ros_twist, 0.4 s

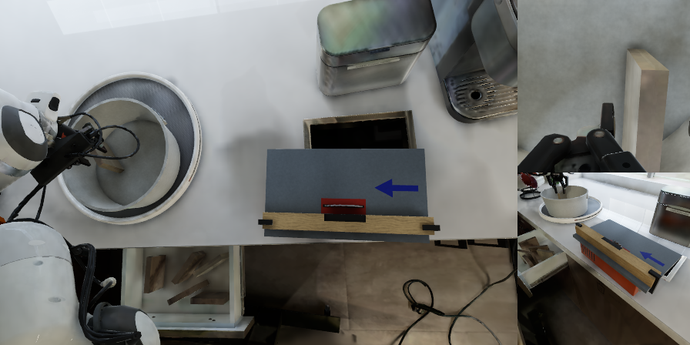R 607 401 126, -5 -5 -100, -68 73 0, 53. Camera 456 -173 881, 17 17 -97, 9 -98 -16

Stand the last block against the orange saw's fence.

twist: {linear: {x: 0.001, y: -0.001, z: -0.019}, angular: {x: 0.00, y: 0.00, z: 0.00}}
gripper: {position: 0.052}
